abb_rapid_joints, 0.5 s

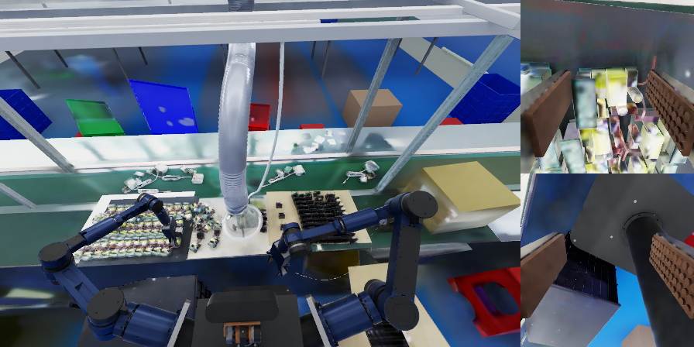R joints 27 52 -122 -62 -65 -22, 208 -103 179, -10 16 -98, -86 -50 0, 60. L joints 13 22 -88 77 -72 -123, 417 430 47, -9 -1 -100, -100 -4 9, 53. Camera -82 -44 1189, 65 -1 -76, -4 -100 -2
T_ROB_R: MoveAbsJ [26.8,51.8,-122.2,-61.8,-65.5,-22.4], vmax, fine, tool0;
T_ROB_R: g_MoveTo 59.6;
T_ROB_L: MoveAbsJ [13.0,22.5,-88.4,76.6,-72.3,-122.7], vmax, fine, tool0;
T_ROB_L: g_MoveTo 53.3;

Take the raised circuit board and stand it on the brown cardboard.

T_ROB_R: g_MoveTo 60.7;
T_ROB_L: MoveAbsJ [13.8,22.6,-88.2,76.8,-71.5,-122.4], vmax, fine, tool0;
T_ROB_L: g_MoveTo 54.2;
